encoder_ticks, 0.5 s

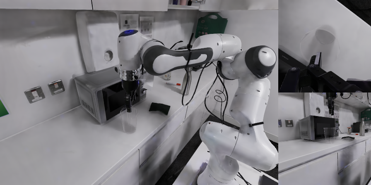R joints 97 -45 -54 -122 -40 91 18, 426 157 229, 7 -7 -100, -57 82 -10, 87. Camera 17 523 626, 60 -62 -51, -72 -70 0
3149,1531,1438,659,1591,3082,2258,87

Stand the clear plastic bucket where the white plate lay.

3157,1532,1431,670,1599,3075,2251,88
